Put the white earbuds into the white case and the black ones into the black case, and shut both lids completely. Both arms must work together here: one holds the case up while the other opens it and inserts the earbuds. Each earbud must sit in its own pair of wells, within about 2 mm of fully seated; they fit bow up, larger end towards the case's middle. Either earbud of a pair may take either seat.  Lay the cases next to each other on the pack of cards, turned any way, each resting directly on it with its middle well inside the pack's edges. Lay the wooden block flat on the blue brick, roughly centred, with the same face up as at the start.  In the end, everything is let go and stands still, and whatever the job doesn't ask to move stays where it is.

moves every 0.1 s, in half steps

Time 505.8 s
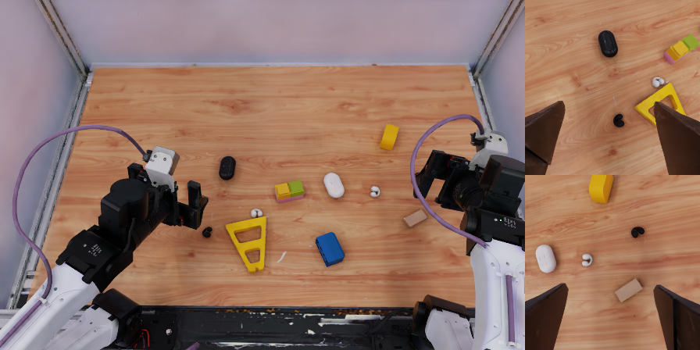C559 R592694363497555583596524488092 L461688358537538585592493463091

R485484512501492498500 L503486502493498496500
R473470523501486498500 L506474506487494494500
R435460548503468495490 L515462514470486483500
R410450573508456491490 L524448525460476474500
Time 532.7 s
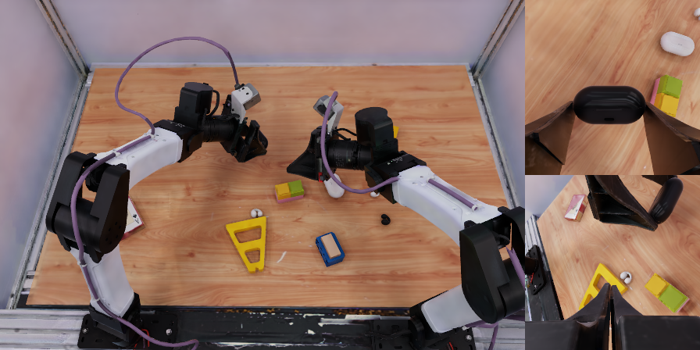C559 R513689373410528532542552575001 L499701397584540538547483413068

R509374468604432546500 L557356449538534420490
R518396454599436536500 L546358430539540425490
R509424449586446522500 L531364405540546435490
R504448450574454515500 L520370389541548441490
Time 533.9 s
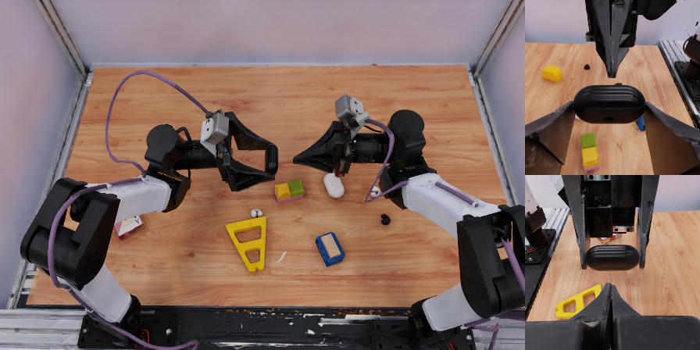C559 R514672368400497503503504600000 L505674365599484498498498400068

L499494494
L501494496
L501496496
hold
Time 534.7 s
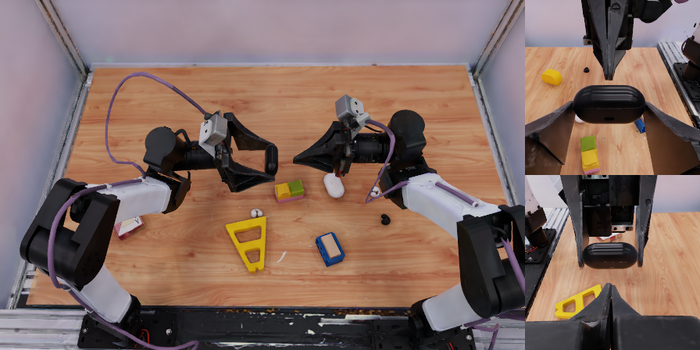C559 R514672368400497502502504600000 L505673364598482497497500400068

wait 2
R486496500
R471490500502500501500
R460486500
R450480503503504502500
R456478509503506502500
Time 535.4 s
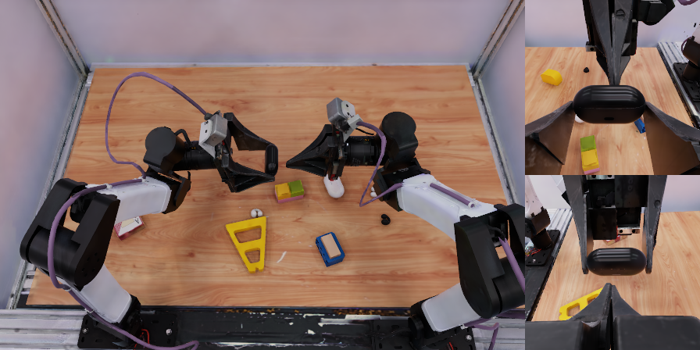C559 R509673366400497501501506600000 L505673364598482497497500400068

R463472516506506502500
R468472520508506503500
R471474519508506503500
R477470514508506503500
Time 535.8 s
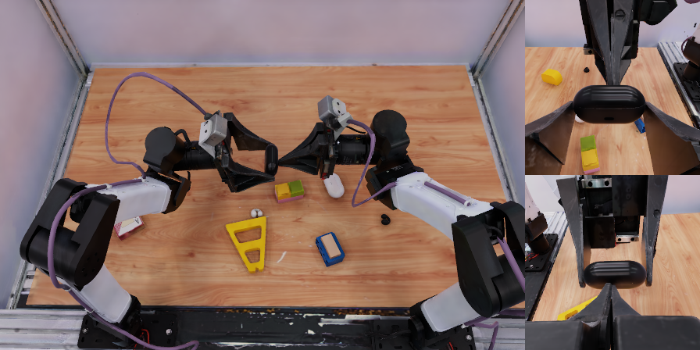C559 R506672367400497502502507600000 L505673364598482498498500400068

R482462512508504503500
R481452511508504503500
R479446510511504502500
R476442508512504503500
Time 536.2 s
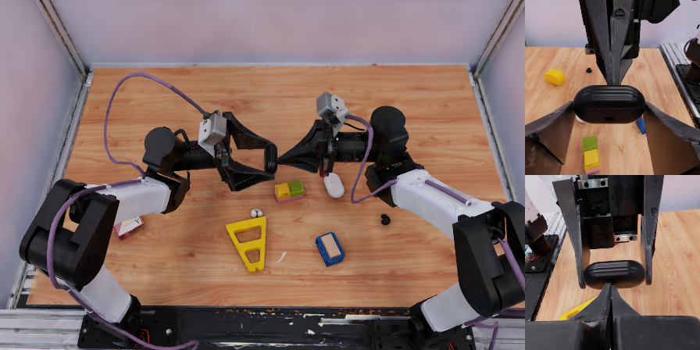C559 R506672368400499503503510599000 L505672365598482500499500400068

R472438506514504504500 L502504497
R482434505516502505500 L503504495
R492428502519502508500 L504504493
R493428500522502507500 L504504493
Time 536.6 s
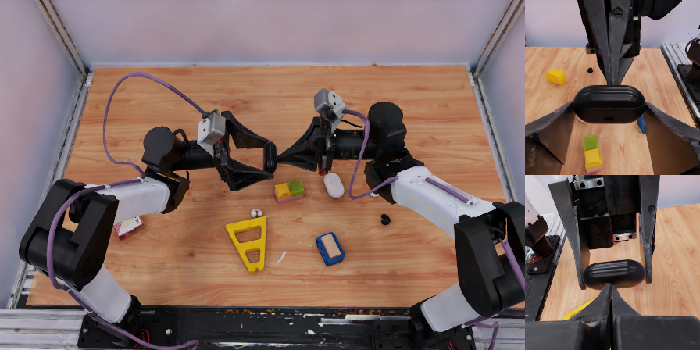C559 R506672368400500503503514599000 L504672365598482500500500400068

R493428500523502508500 L504504493
R493428500523502508500 L504504493
R491430499525502509500 L504504493
R491436499523502508500 L503504495
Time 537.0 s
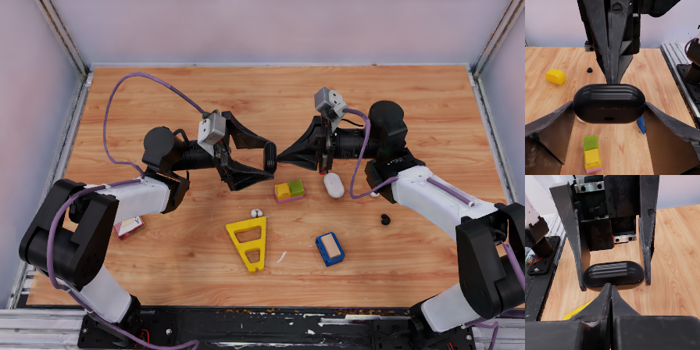C559 R506671368400500504504513599000 L505672365598482500500500400068

R490436501523502508500 L503504495
R491438499523500508500 L504504498
R491452499519500508500 L504502498
R496484499508500503500 L498502506
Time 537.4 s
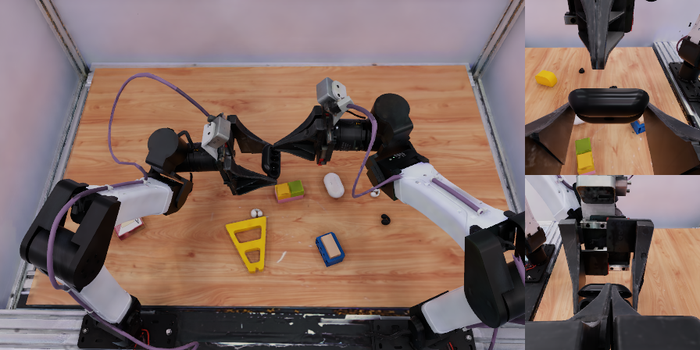C559 R504659368400495503503500600000 L506673362598483495495499400068

R504518505 L491500518498494499490
R505530508489502495500 L491498518501494498490
R504530505489502495500 L492498516501494498490
R502530504489500495500 L494496513
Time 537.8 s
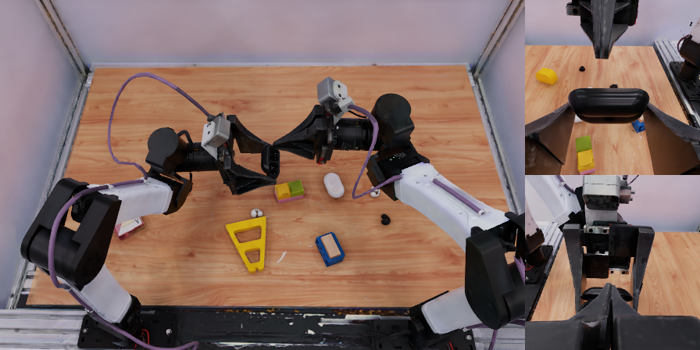C559 R504658368400494503503499600000 L506674363598483496496498400068

R501528503489500495500 L497494508
R502526501491500496500 L499494504
R502524501492500497500 L499494504
R502516501 L499494504
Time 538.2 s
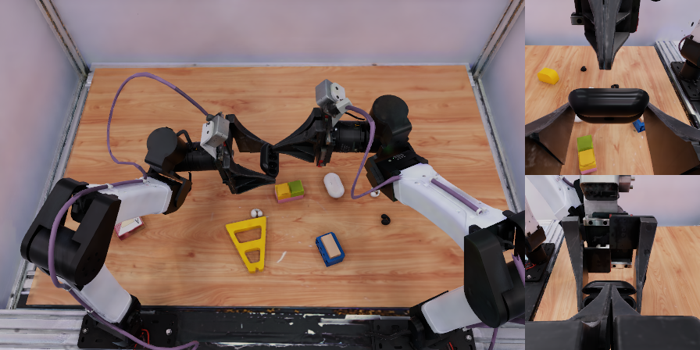C559 R504662368400496503503503600000 L506673363598483497496499400068

R502506501 L499494504
L499496504
R500496500 L501496503
R500496500
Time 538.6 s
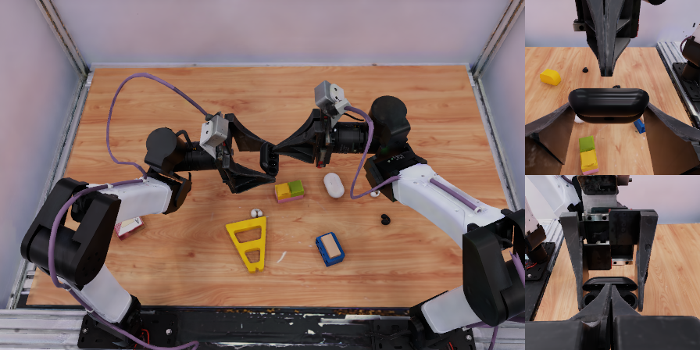C559 R504663368400496503503504600000 L506673364598482497497499400068

R500496500
R500496500
R501496498
R500496500
R500496500
R500496500
R501496498
R525498498
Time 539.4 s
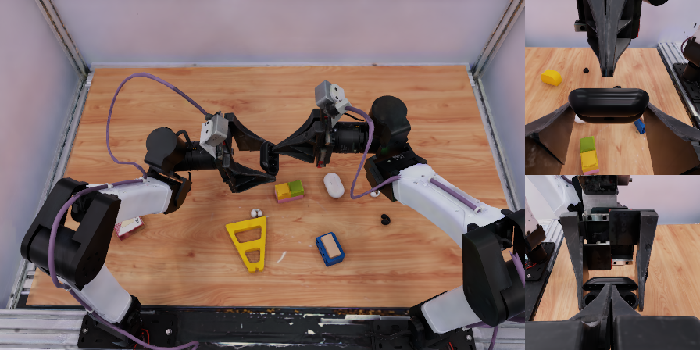C559 R504662368400496504504503600000 L506673364598482498497500400068

R552500498
R569508504484506499500
R572506506469510499500
R565512518439524498514
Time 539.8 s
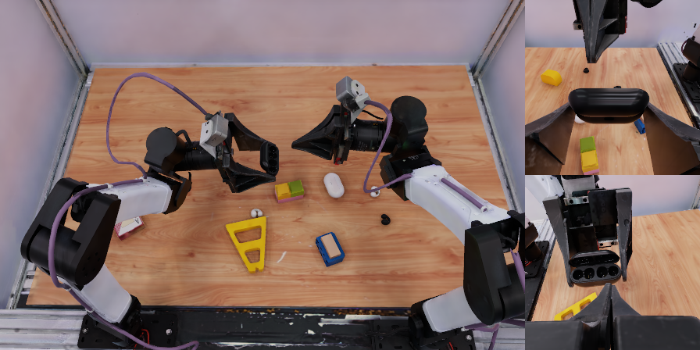C559 R515665373401497512512512599000 L506673364598482498497500400068

R560526532412536500509
R561550542383550500516
R563566553367562502506
R569576552360572502514
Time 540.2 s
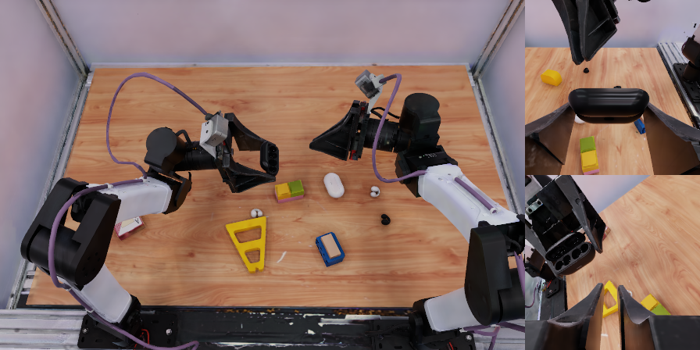C559 R525675378406510534533557575018 L506673364598482498497500400068

R572580547359578504508
R579590537360584502513
R583600523359588501508
R590610504361592498513
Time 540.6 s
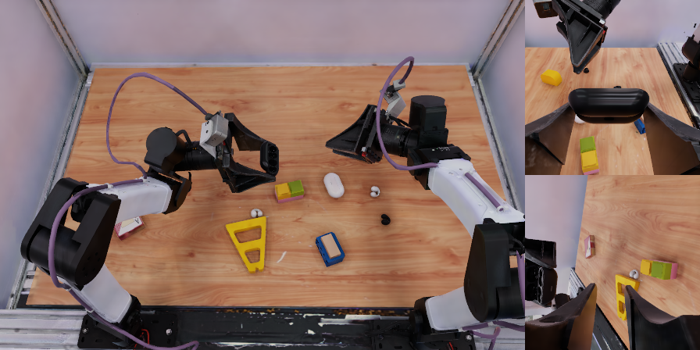C559 R537688382425539553551586509032 L506673364598482498497500400068

R594614487363596494508
R601614463366598489514
R605612445368600486509
R610608419371602478509
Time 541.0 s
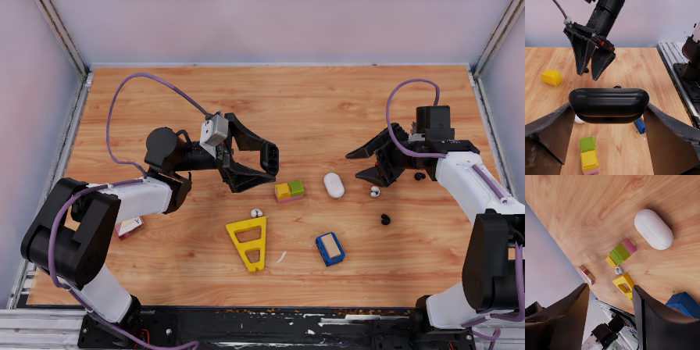C559 R552704376452575546541565437047 L506673364598482498497499400068

R612606398373602472500
R602594387386592466500
R594582385397582464500
R572570404421562470500
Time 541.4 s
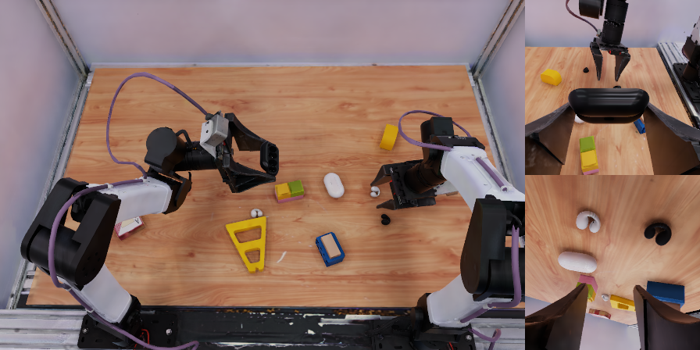C559 R565717362478596515511518402050 L506673364598482498497499400068

R553560422441544476500
R531540449463526483500
R516524460475514491500
R507512467482508495500
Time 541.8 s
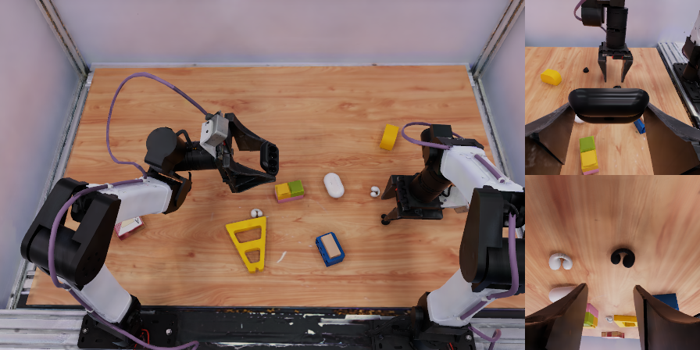C559 R569722358487599504499504400050 L506673364598482498497499400068

R502506471485504497500
R501506472487504498500
R500506471487502498500
R500506474488502500500
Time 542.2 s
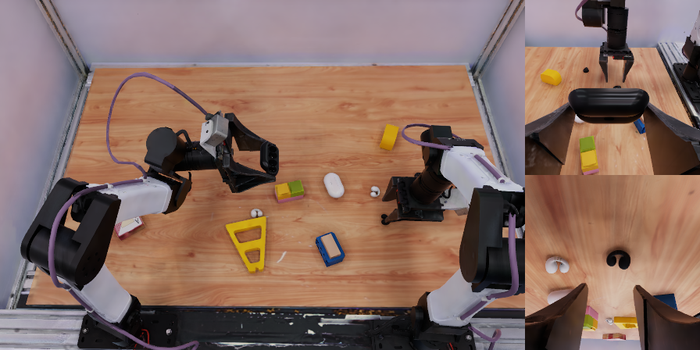C559 R570723357488599502497501400050 L506673364598482498497499400068

R499504480491500499500
R499502487
R499500494
hold
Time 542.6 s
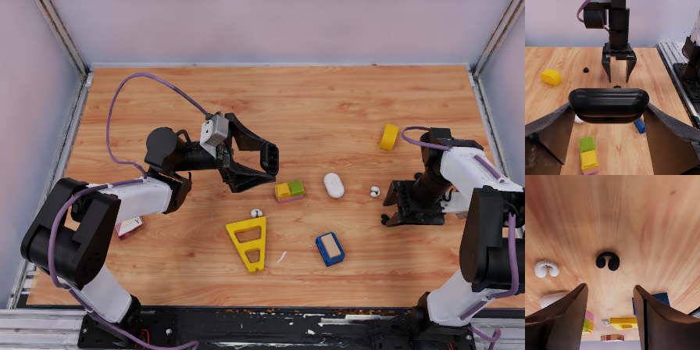C559 R570723355488599498497498400050 L506673364598482498497499400068

hold
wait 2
R504510505502512501500
R508520505502526501500
R508528505502524501500
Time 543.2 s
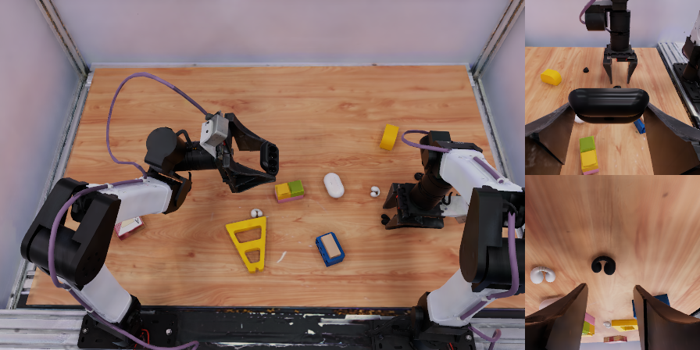C559 R570725353488599496492495400050 L506673364598482498497499400068

R507528512504518501500
R504522519507510500500
R504514519507506500500
R504514517507504500500
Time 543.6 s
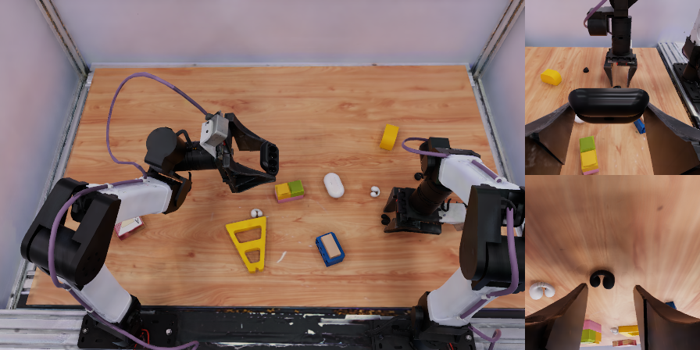C559 R570728353488599497487496401050 L506673364598482498497499400068

R504514517507502500500
R503518514
R503520514
R503516514
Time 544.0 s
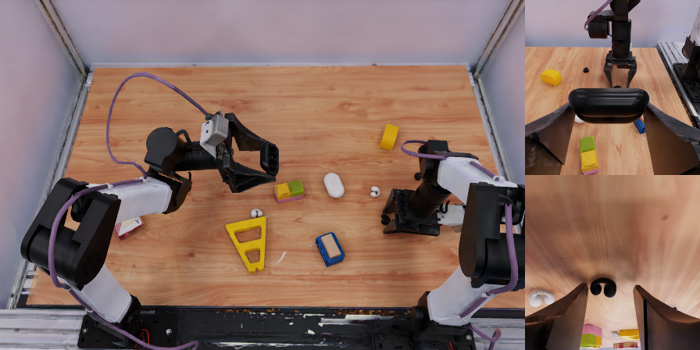C559 R570731354488599498486496401050 L506673364598482498497499400068

R503508514
R503504514
R504500512
R502500511
R502500511
R502500511
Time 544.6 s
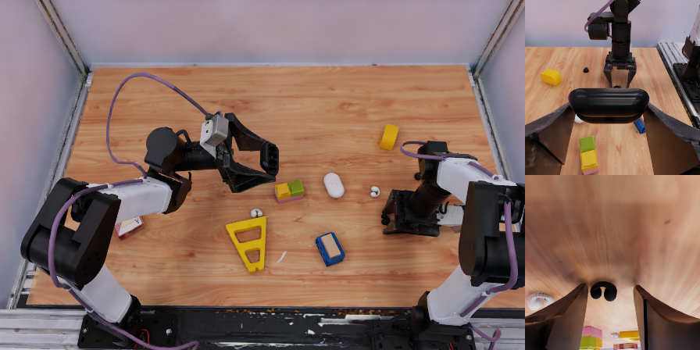C559 R570731354488599498486496401050 L506673364598482498497499400068

R502500508
R501500506
hold
hold
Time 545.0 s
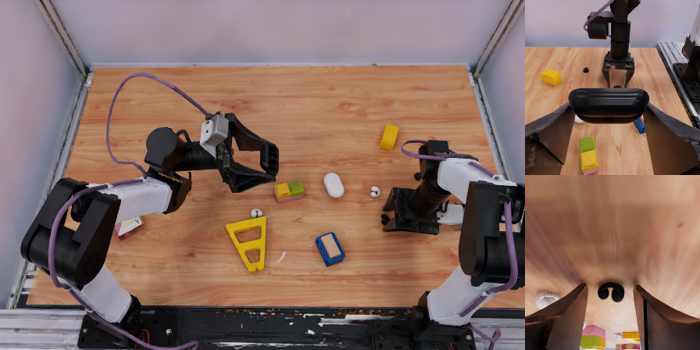C559 R571732356488599501486499401050 L506673364598482498497499400068

hold
R499500497497500501460
R499500497497500501460
R499500497497500501461
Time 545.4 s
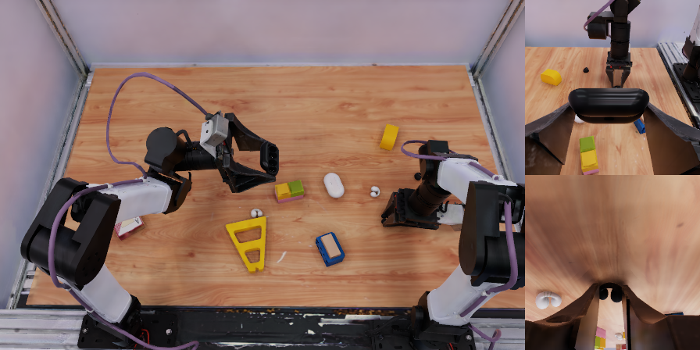C559 R571732356488599501486499401025 L506673364598482498497499400068

R499500497497500501476
R499500497497500501476
R499500497497500501476
R499462497
R499424497
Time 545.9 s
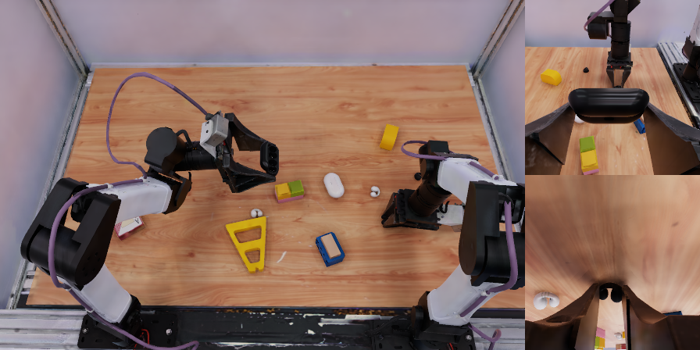C559 R571731354488599498486497401025 L506673364598482498497499400068

R491400513507494504490
R483388534522488507490
R455394561547468516490
R428404582567446525490
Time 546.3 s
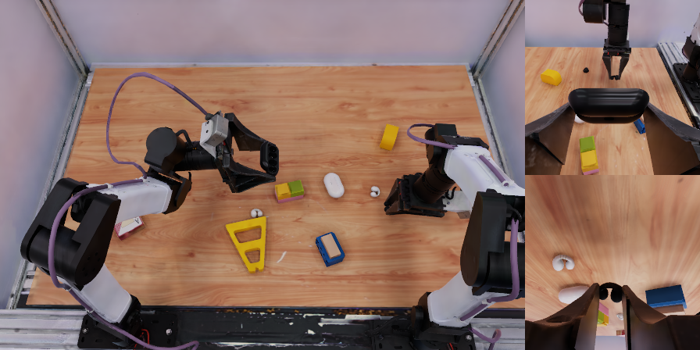C559 R569719358485599504489503401025 L506673364598482498497499400068

R398400605592422531490
R378386626616404535490
R367366623634394532490
R365350612645390530490
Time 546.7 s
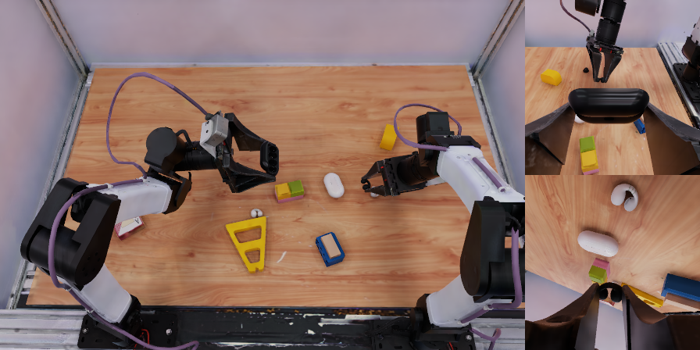C559 R555711371463587532522542412025 L506673364598482498497499400068

R366340585651388524490
R369338558656386521490
R374336528659388515490
R380332505664390512490
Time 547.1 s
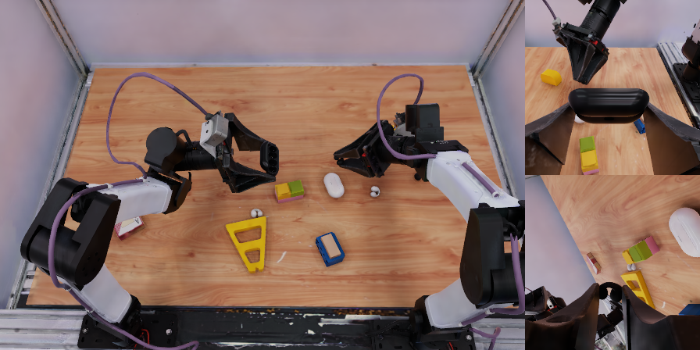C559 R539698380434557549545582466025 L506673364598482498497499400068

R387332479671394509490
R394332457675396509490
R406342436678400509490
R412350419681404508490
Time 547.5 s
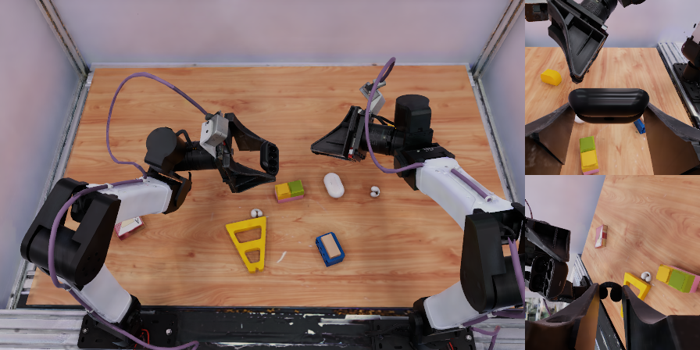C559 R525683379411522539539582542025 L506673364598482498497499400068

R425366406678412509490
R435380398674418511490
R445398405654432512490
R453416415636442515490
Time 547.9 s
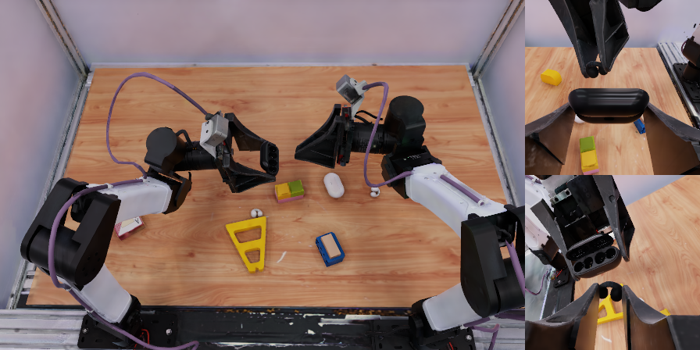C559 R514671371401501511510539592025 L506673364598482498497499400068

R453438436601462511490
R455458456573476509490
R458472473548486507490
R463476483536492507490
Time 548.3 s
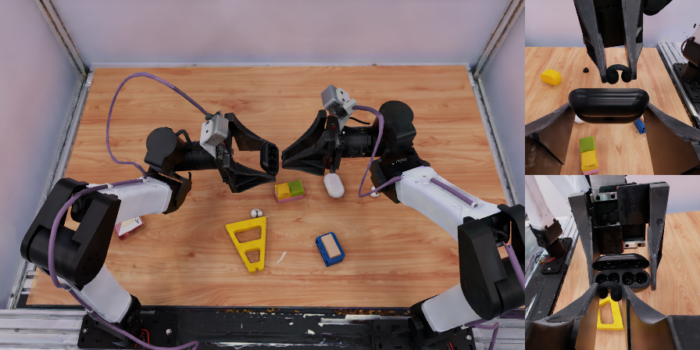C559 R508668365400497497497514599025 L506673364598482498497499400068

R477478492529496507490
R484478499526500507490
R491476503523502508490
R492474502522502507490
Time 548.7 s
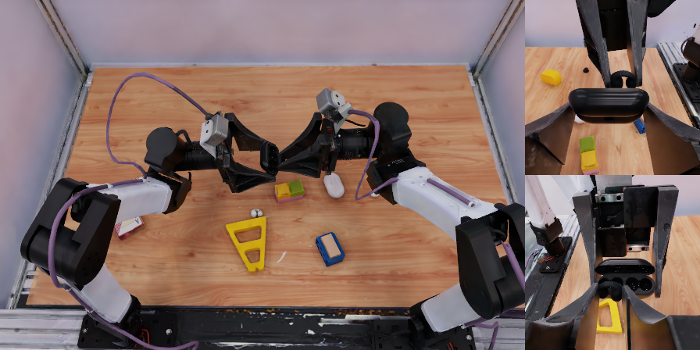C559 R506668364400497496495512599025 L506673364598482498497499400068

R493474500522500507490
R493476500520500506490
R493476500520500506490
R496480499516500505490
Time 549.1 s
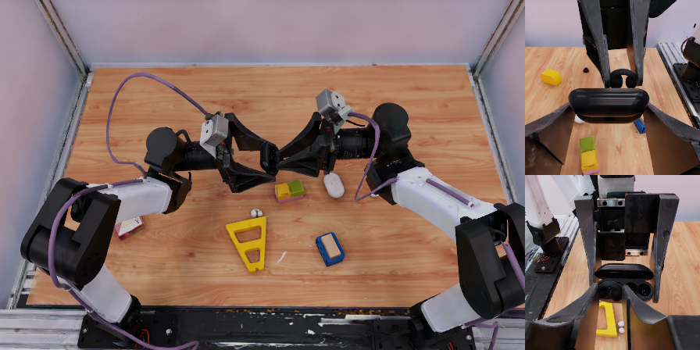C559 R505666364400496495495506600025 L506673364598482498497499400068

R497484501509500504490
R500488500506500502490
R500492500
R500494500
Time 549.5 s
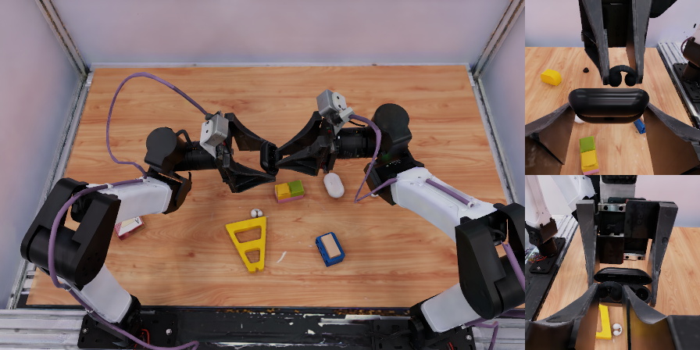C559 R505665365400495495495502600025 L506673364598482498497499400068

R500494500
R501494498
R501496498
hold
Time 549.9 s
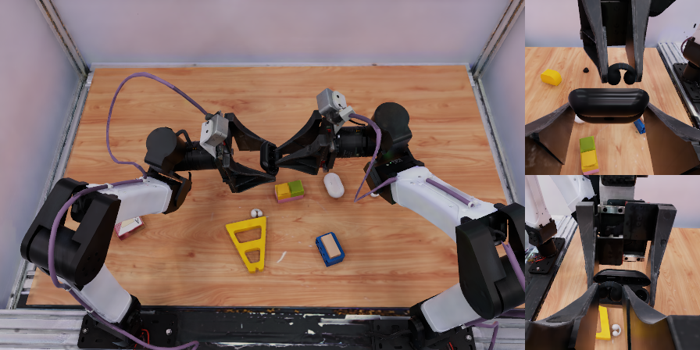C559 R505665365400495495495502600025 L506673364598482498497499400068

hold
hold
R501496498
R501496498
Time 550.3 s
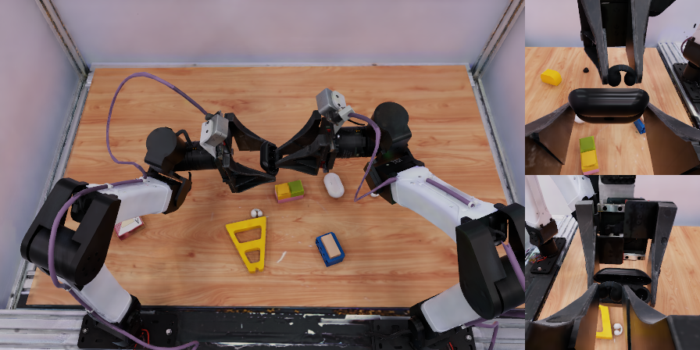C559 R505665365400495495495503600025 L506673364598482498497499400068

R501496498
hold
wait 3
R496500495
R491502492
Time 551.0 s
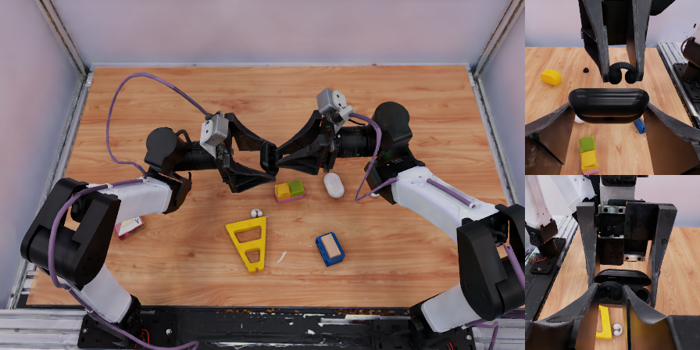C559 R505665364400495495495502600025 L506673364598482498497499400068

R488508492
R489514495
R493516500
R494522501
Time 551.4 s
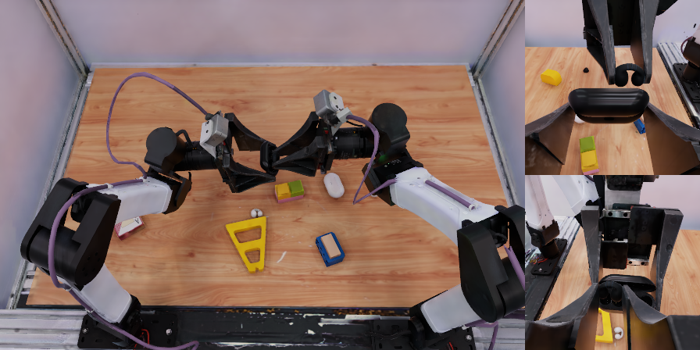C559 R503664363400495494494501600025 L506673364598482498497499400068

R494528501
R494532501
R494536501
R496538502
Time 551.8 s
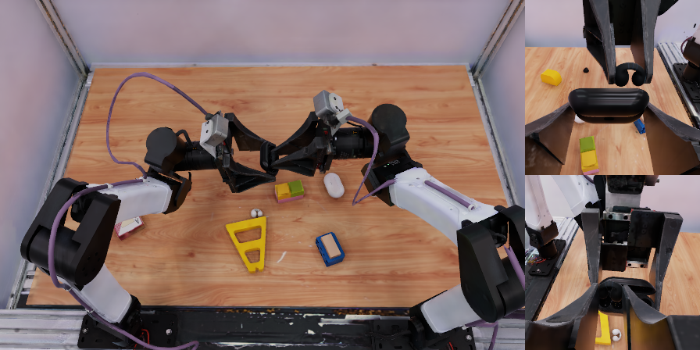C559 R503663363400494494494499600025 L506673364598482498497499400068

R496540502494502498490
R496538502492502497490
R496538502492502497490
R498540503491502496490
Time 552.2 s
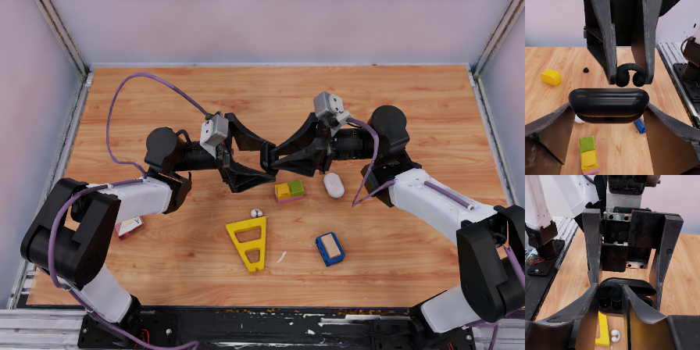C559 R503664363400493494494498600025 L506673364598482498497499400068

R498540503491502496490
R498536503491502496490
R498524503494502498490
R499508502
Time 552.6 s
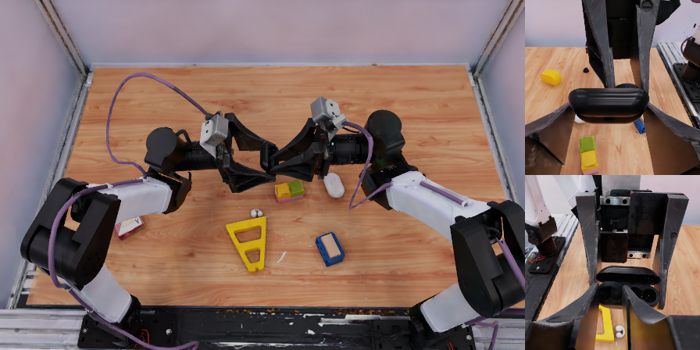C559 R503669363400495496495503600025 L506673364598482498497499400068

hold
hold
hold
hold
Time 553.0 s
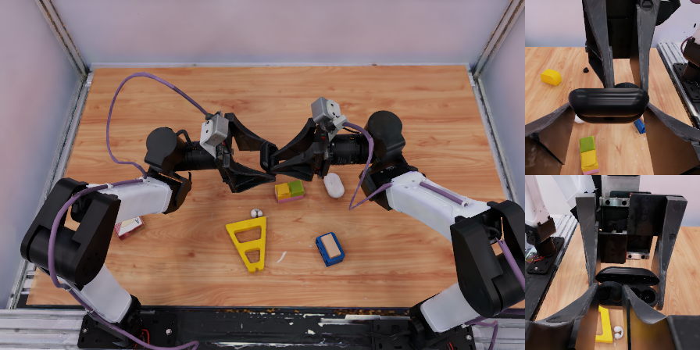C559 R503668364400494496496502600025 L506673364598482498497499400068

hold
R499502502
R499502504
R499500504
hold
R501500503498498499514
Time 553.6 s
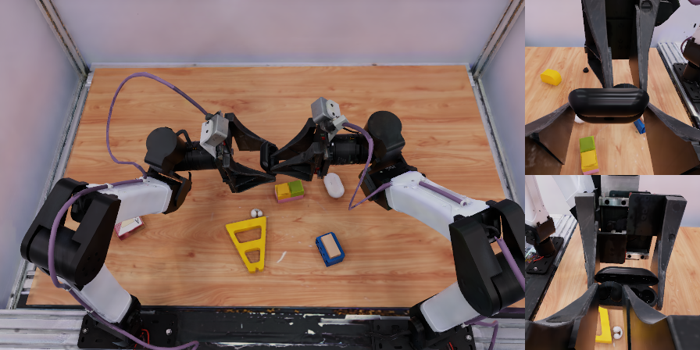C559 R502668364400494496496501600025 L506673364598482498497499400068

R501498503498498499508
R501498503498498499507
hold
R502488501
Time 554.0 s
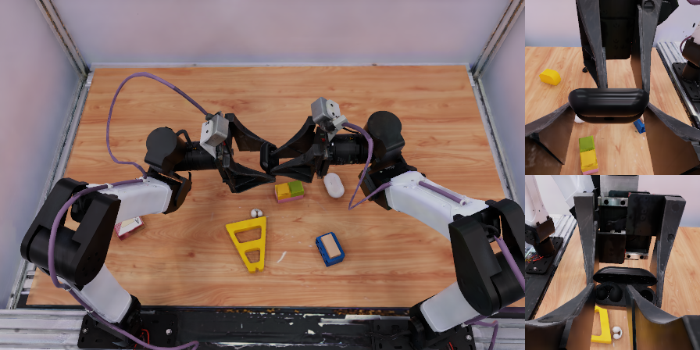C559 R502669364400494496496501600033 L506673364598482497497499400068

R502478501
R503468499
R504458498
R525460498
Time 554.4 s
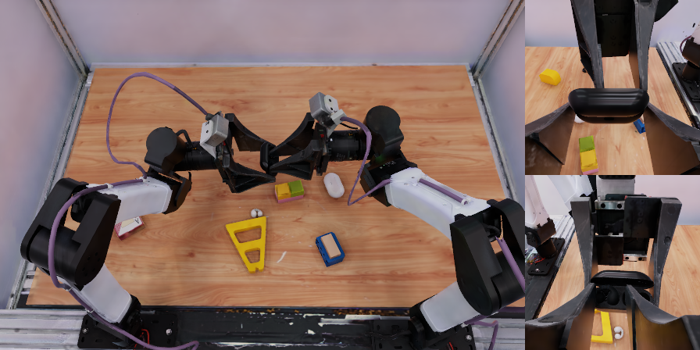C559 R502667365400495496496504600033 L506673364598482497497499400068

R548464496
R564466508502504501500
R567466518499508502500
R558472550491520499500
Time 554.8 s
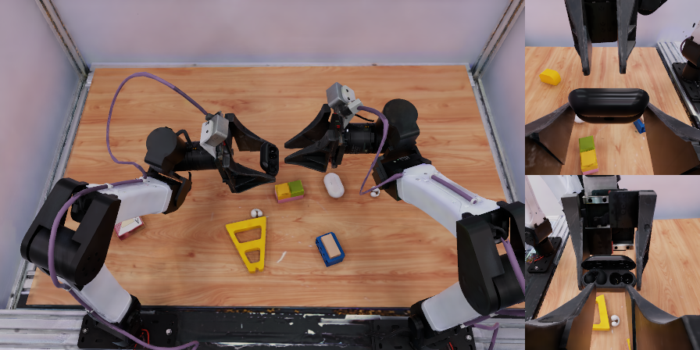C559 R511666369400496501500508600033 L506673364598482497497499400068

R550478580483530496500
R551490617474544493500
R554510645464556489500
R565546657455564481506
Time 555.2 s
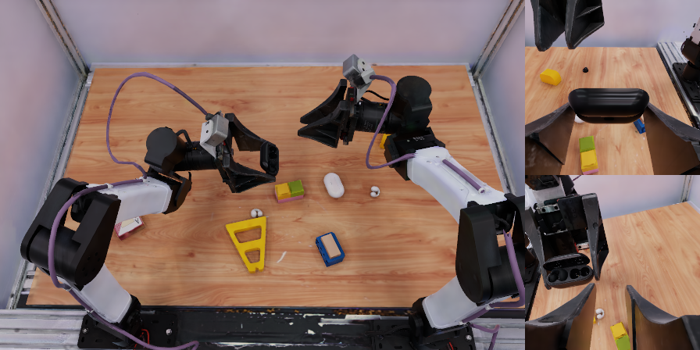C559 R518665385402500519519519596033 L506673364598482497497499400068

R576566655451568476506
R590582640452568467507
R602592626451568461500
R615604601450564453505
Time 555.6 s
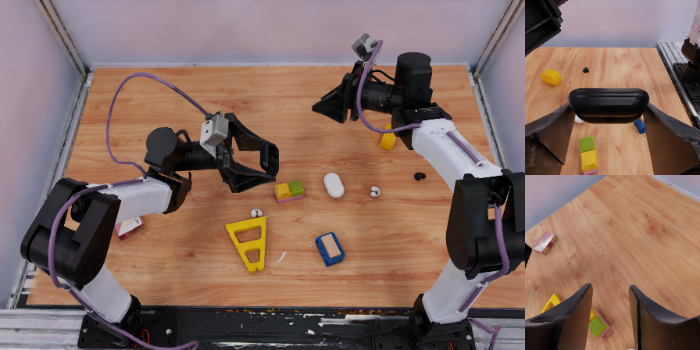C559 R531677407415522547552536577041 L506673364598482498497499400068

R624614581448560447500
R638620549444552440500
R646622526442546436500
R653618492438538434505
